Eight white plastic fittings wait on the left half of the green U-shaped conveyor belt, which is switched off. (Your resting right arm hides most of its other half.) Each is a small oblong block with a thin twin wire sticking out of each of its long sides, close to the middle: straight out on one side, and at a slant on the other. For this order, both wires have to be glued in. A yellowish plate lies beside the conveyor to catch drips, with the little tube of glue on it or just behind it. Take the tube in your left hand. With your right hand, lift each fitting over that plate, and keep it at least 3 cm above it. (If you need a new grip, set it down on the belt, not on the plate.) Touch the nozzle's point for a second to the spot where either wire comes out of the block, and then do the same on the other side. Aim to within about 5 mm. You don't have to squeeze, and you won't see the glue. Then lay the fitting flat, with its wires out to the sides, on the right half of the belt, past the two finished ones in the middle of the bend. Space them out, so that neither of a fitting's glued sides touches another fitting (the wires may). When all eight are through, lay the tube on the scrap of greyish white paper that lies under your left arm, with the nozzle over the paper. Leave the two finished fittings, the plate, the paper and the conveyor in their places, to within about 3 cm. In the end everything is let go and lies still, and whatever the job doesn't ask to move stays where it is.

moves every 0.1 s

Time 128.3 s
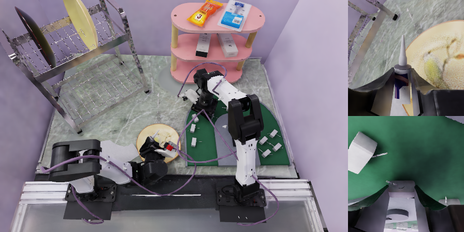C561 R554734381502600498543501590038 L486721346514517598573565478026

R501499501501501500463
R501495501
R501490501
R501478499500500500490
R500466499500499500490
R487454494500494500490
R474446490501488501490
R451453479501481501490
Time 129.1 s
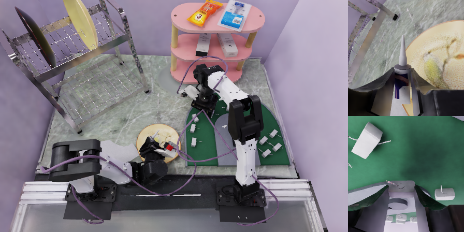C561 R552726381502600497540502592038 L486721346514517598573565478026

R432460470501475501490
R420468466501471502490
R419471467502469503490
R428476471503470503490
R435483473502470502490
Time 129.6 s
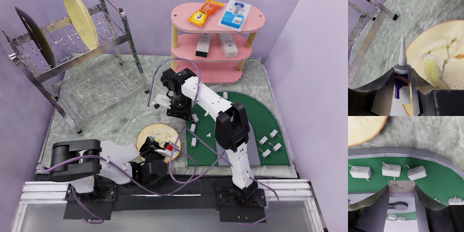C561 R522717371500600501504499600038 L486721346514517598573565478026

R444491474501471501490
R449495474501472500490
R457495474502476501490
R462492475503480502490
R469492478503486502490
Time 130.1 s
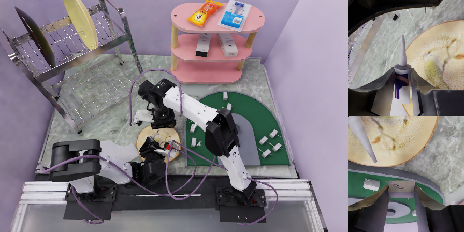C561 R505717362499600501473499596038 L486721346514517598573565478026

R473492482503492502490
R478492488504496503490
R481492492504498503490
R486493496503499503490
R490493498503500502490
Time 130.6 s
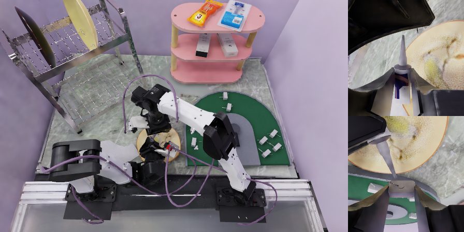C561 R500717358499600502467498594038 L486721346514517598573565478026

R491493499503501502490
R491492499503501502490
R491493499503501502490
R491493499503501502490
R492494499502501502490
R495496500
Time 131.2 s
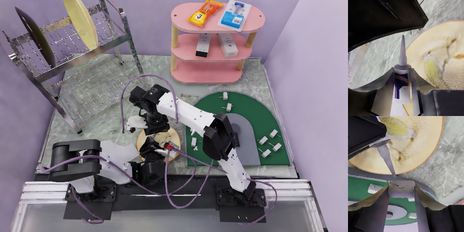C561 R498715357497600504468495594038 L486721346514517598573565478026

R498498501
hold
hold
R502501500
hold
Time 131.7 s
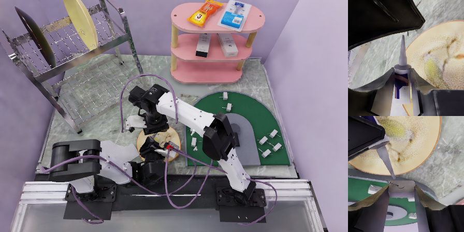C561 R498715357496600504468495595038 L486721346514517598573565478026

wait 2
R498500499501499500490
R494500498501498501490
R491500496501497502490
R488500495501497502490
R488500494501497502490
R489500495501497502490
R492500497501498502490
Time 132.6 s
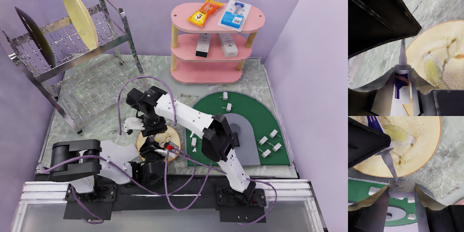C561 R495715356496600505466494594038 L486721346514517598573565478026

R494500499
R495500500
R496500500
R496500500
R497500499
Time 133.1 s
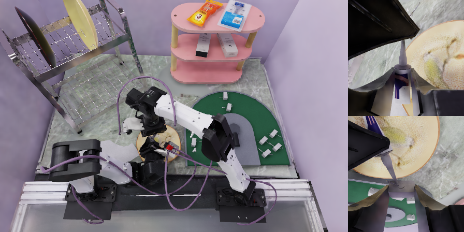C561 R495715356495600505466493594038 L486721346514517598573565478026

R497500499
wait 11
R503500504500502501490
R506500510500505501490
R512500513499518502490
R517501517499531503490
R521501517497552505490
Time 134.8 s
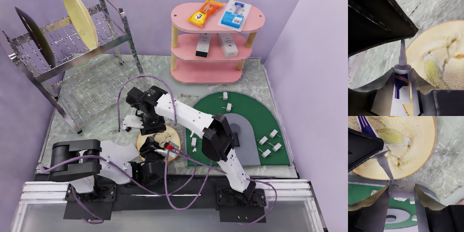C561 R495715357493600507478492597038 L486721346514517598573565478026

R525501516495569505490
R523501513493580506490
R519501509492586507490
R511500508492587507490
R505500508492588508490
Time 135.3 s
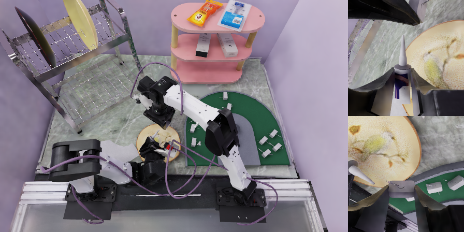C561 R501715360493599508562499578038 L486721346514517598573565478026

R500499509492588508490
R496499512492587508490
R493498510493580507490
R491498509493573506490
R491498504494557504490
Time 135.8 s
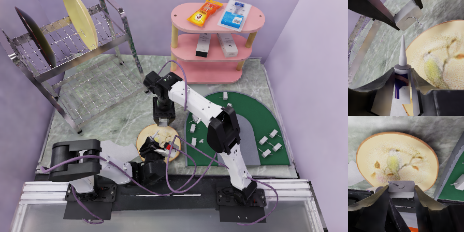C561 R496715361491599508600509499038 L486721346514517598573565478026

R494499501495543502490
R497500498496527500490
R500500496497516499490
R503500497498510498490
R505501497498506497490
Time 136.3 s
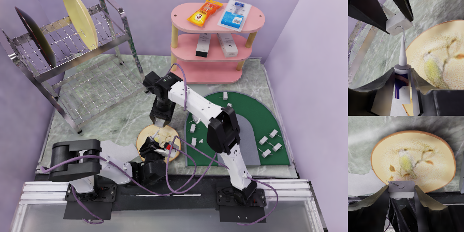C561 R493715360491599507596511473038 L486721346514517598573565478026

R506501498498504497490
R508501499498504497490
R508500500498503497490
R508500500499503497490
R507500501499503498490
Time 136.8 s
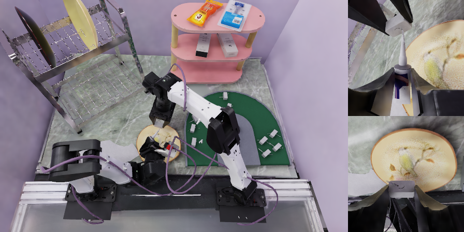C561 R493715360491599507595510471038 L486721346514517598573565478026

R506501501499502498490
R505501502
R503500501
R502500502
R501500502
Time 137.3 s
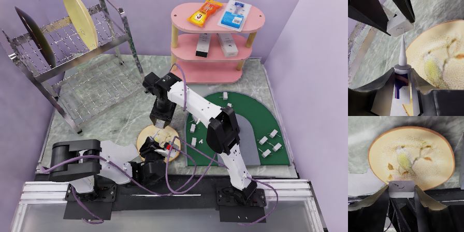C561 R494715359493600505595509470038 L486721346514517598573565478026

R501501503
R501501502
R501501502
R501500502
hold
R500500498
R499500494499499499490
R498500490499498499490
R497500487498497498490
R497500488498497498490
R497500488498497499490
R496500489499497499490
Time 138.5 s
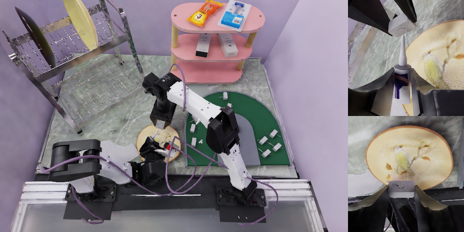C561 R494715358494600505595507470038 L486721346514517598573565478026

R496500490
R496500491
R497500492
R498500493
R498500493
R498500493
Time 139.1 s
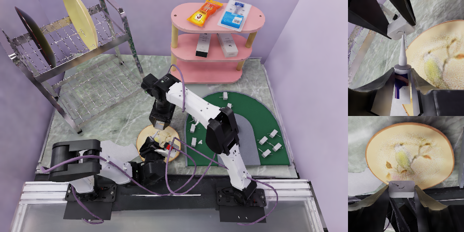C561 R493715357494600505596507472038 L486721346514517598573565478026

R499500495
R500500497
R501500498
R501500498
R501500498
R501500498
R501500498
hold
R500500498
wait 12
R505500504
R508500510
R519500522
R528500534
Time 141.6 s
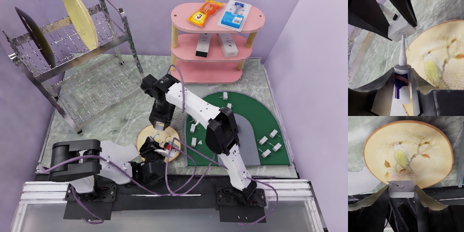C561 R495715357495600503596506473038 L486721346514517598573565478026

R547500547500497500490
R560501557502494500490
R573502558503487500490
R581503554503480499490
R587504544502473499490
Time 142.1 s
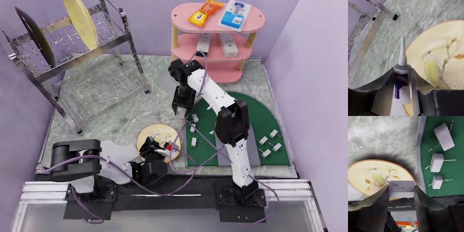C561 R520715374496600501598504479038 L486721346514517598573565478026

R591504537502468498490
R595503527502464498490
R597500522502461498490
R598497514503459499490
R599492510505458499490
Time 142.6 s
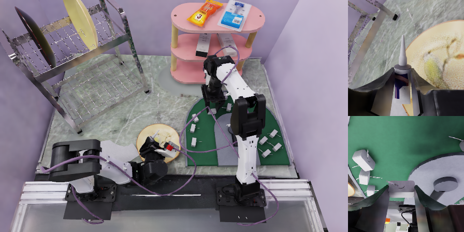C561 R557720380499600492599502515038 L486721346514517598573565478026

R599490502506458500490
R599489500508458500490
R595491495508460499490
R591493490508462498490
R581496487508466498490
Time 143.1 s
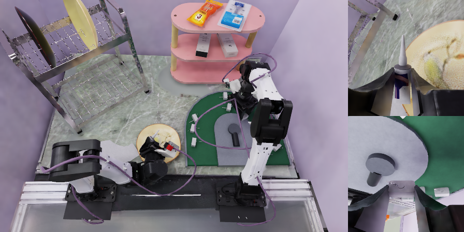C561 R591719372498599490585507552038 L486721346514517598573565478026

R574498487507470497490
R560508493508477497490
R549518498508483497490
R533525505508488497490
R522525511508492497490
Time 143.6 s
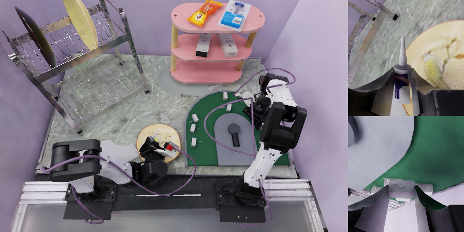C561 R608726363498599489572509569038 L486721346514517598573565478026

R516518516509495496490
R514513517509497496490
R513508515507498496490
R513504513506499497490
R512501511505500497490
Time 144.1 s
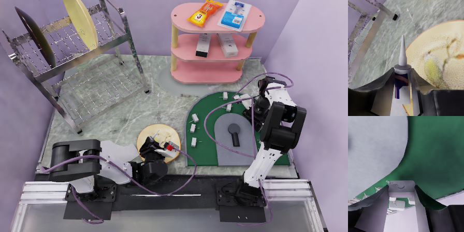C561 R609731365500600493570505571038 L486721346514517598573565478026

R511501509504500497490
R511501508504500497490
R511500508504500497490
R510500507503500498490
R508500504
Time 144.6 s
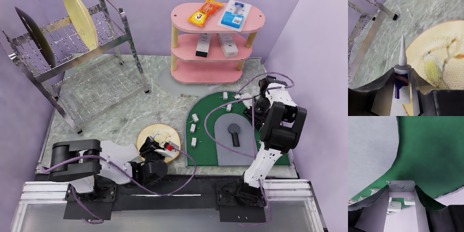C561 R611731367501600496570502572038 L486721346514517598573565478026

R505500503
R502500502
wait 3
R499503501
R500506501
R500508501
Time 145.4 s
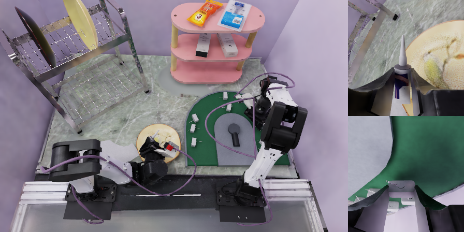C561 R612731367502600496570501572038 L486721346514517598573565478026

R499510500
R499509499
R498509497
R498508496
R498507495
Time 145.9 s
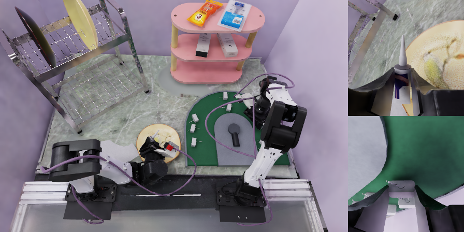C561 R612733368503600498570500572038 L486721346514517598573565478026

R498506495498500501514
R498505494498500501511
R497505494498500501511
R498505494
R498503497
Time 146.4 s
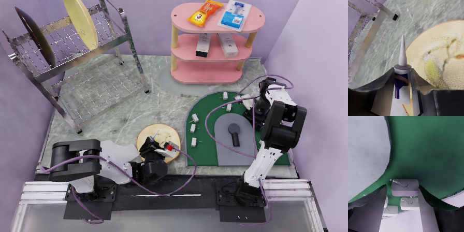C561 R612734367502600496570501572049 L486721346514517598573565478026

hold
R499494500
R499488500
R497473500 L495498503499500495490
R495458501500499500500 L491497506499499491490
R474448505501495500508 L480493513498498483490
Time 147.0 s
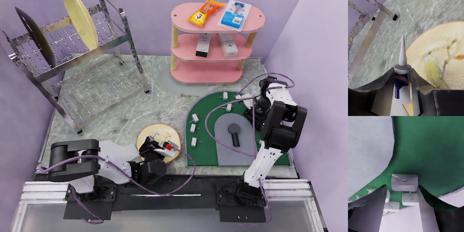C561 R612730367502600495569503572050 L485720346514517597575563478026

R452446507502492500508 L471490519497497477490
R425457503502487500506 L466487523496497471490
R408467501502485501500 L468486523496498468490
R404476494502485501500 L475490519496500468490
R406483488502486501500 L481495515495501470490
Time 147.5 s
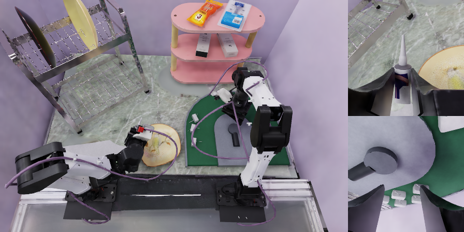C561 R583721371504600496550502587057 L469714356510516598593533485026

R409486478502487502500 L490501509495503475490
R411487469502486502500 L495505505495503479490
R416487460502487502500 L501510500495504488490
R420487455502487503500 L503512498495504494490
R432490454502489503500 L503511497496504498490
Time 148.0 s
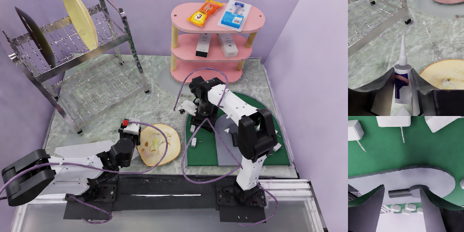C561 R549721360505600497524502597057 L467712359514516598598512484026

R441493455502491503500 L501510497497503499490
R456500465502495503500 L500508497498502499490
R464507474503498504500 L499508497
R476509486503501504500 L499506498
R482508493503503504500 L500503499
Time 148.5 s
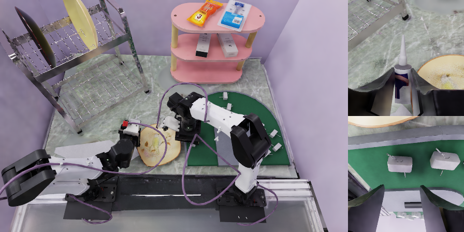C561 R535724348506600497513502599057 L467714358516518597598511482026

R488502499503504504500
R490500499502503504500
R493499497501502503500
R494498496
R494497496
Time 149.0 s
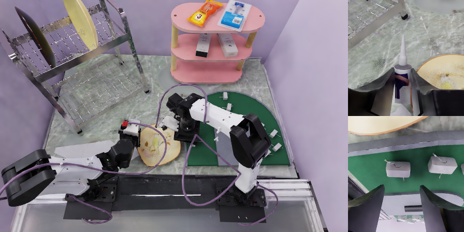C561 R533725349504600499514501599057 L467715358516518597598511482026

R494497496
R495497497
R496497498
R498497499
R499497500
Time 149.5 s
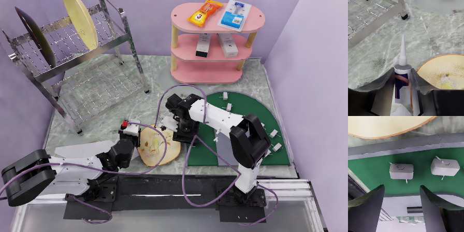C561 R532726348503600498516501599057 L467715358516518597598511482026

R499497500
R500497501
R500497501
R500497501
R500498501
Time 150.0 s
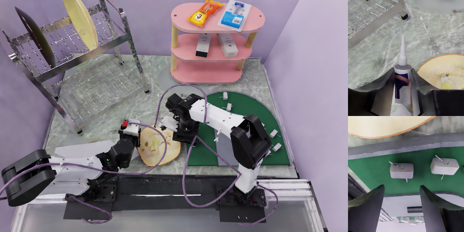C561 R532725348502600499516501599057 L467715358516518597598511482026

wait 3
R500503500
R501506500500501500500
R501513499
R502518498500502499500
R502520499
R500519500
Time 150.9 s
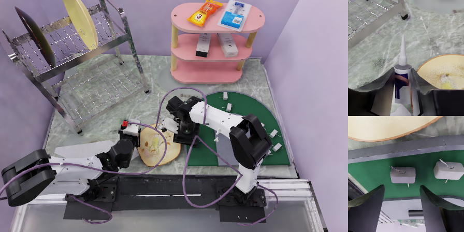C561 R533729347502600499517501599057 L467715358516518597598511482026

R499517501
R500517501
R500515500
R501514499
R501512499
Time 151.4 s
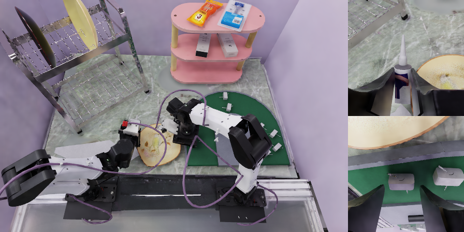C561 R532731348501600500517499599057 L467714358516518597598511482026

R502511499498501498500
R502510498498501497500
R503510498498501497500
R503510497498501497500
R503510498498501497500
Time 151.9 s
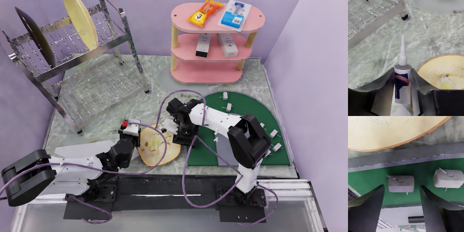C561 R532732348501600500518500598057 L467714358516518597598511482026

R502508498
R501504499
hold
hold
hold
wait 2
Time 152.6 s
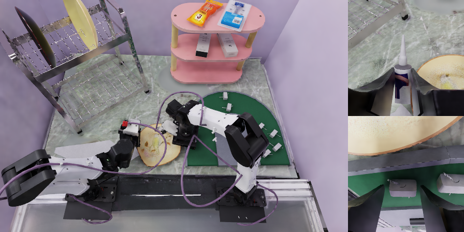C561 R532734347503600498518501598057 L467714358516518597598511482026

R501499501500500500460
R501499501500500500460
R501499501500500500460
R500499501500500500463
R500499501500500500463
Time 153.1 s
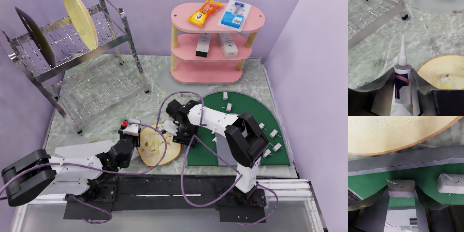C561 R532734347503600498518501598038 L467714358516518597598511482026

R500499501500500501463
R500494501
R500490501
R500477501500499500490
R501464500500498500490
R498451514500493501490 L504501498500500504490
R497445525501489502490 L508503495501501507490
R487453544501483502490 L517506489501502513490
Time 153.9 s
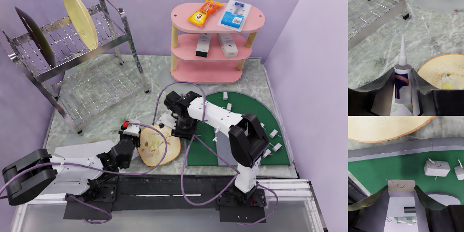C561 R529721352501600501514499599038 L468715357515518597597514482026

R483469556499480500490 L527506484503503517490
R469488548497476498490 L533505481504503520490
R460497533496473497490 L534499483506502521490
R455495506498472498490 L530496485507500521490
R452490488500473500490 L526493488507500521490
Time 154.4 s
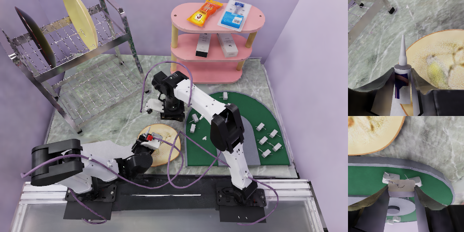C561 R515717370499600503489497599038 L480721349518520596588541475026

R457490473501476501490 L520495490506499521490
R464493470501480501490 L515497491505500522490
R474496476501487501490 L509498493505500521490
R481496481501492501490 L506500494504500520490
R486496487502496502490 L502499497503499515490
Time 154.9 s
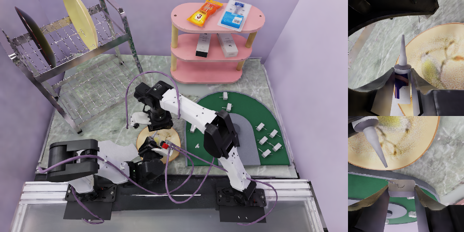C561 R502716361498600503470497595038 L485722346516518597577559476026

R489496491502498502490 L502497499502499510490
R493496495 L502495499501499507490
R496495497 L502496499501500505490
R498495499 L503496499501500505490
R498495499 L503496499501500504490
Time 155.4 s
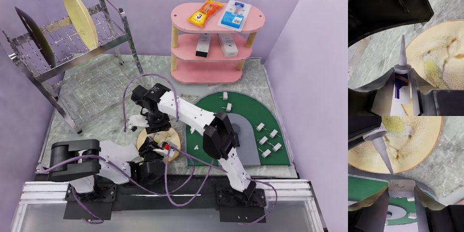C561 R500717359498600503468496595038 L485721346515518597574563477026

R498495499 L503497499
R498495499 L502498499
R498495499
R499495499
R499495499
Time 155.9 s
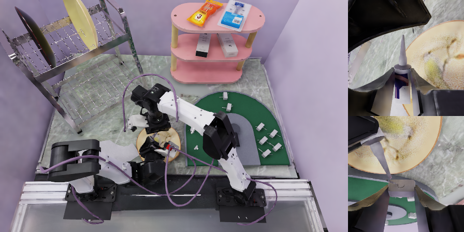C561 R500717359498600504468496595038 L486721346514518597573565478026

R500495499
R500495500
R500495500
R500497500
hold
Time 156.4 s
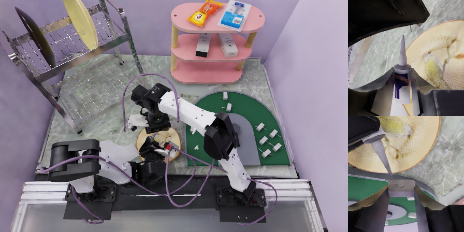C561 R500715359497600504468495595038 L486721346514518597572565478026

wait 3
R495500498500498500490
R491500496501497501490
R487500493501496502490
R485500493502496503490
R487500494502497502490
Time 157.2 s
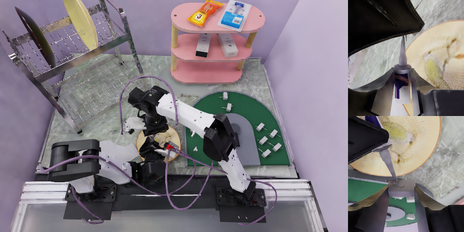C561 R496715356495600505465493593038 L486721346514518597572565478026

R491500495501497502490
R495500498
R497500500
R497499500
R497499500
R497499500
R497499500
R497499500
R498499500
R498499500
R498499500
R498499500
R498499500
R498500500
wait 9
R502500505500503501490
R506500510500506501490
R512500514499519502490
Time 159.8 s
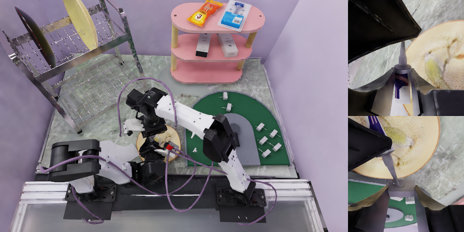C561 R495715356494600506464492593038 L485721346514517598573565478026

R516501517498531503490
R521501517497554504490
R526501515495570504490
R524501511493582504490
R520501508492587505490
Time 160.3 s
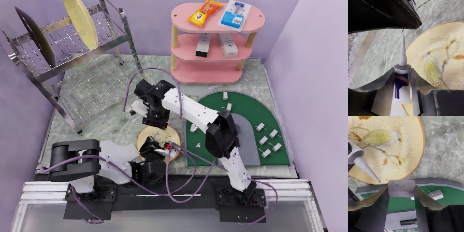C561 R500716360490599507526496597038 L486721346515517597573565478026

R514500507492589505490
R508500507491590505490
R503499508491590506490
R498499509491589506490
R495499509492582505490
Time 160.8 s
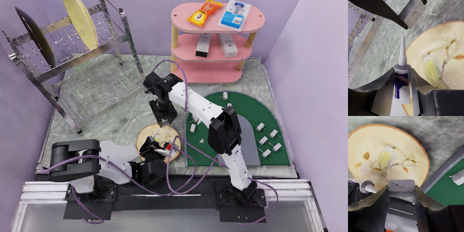C561 R499716361488599508594508532038 L486721346515517597573565478026

R494499507492574504490
R495499502493558501490
R497500499494545499490
R501501495495529497490
R503502493496518495490
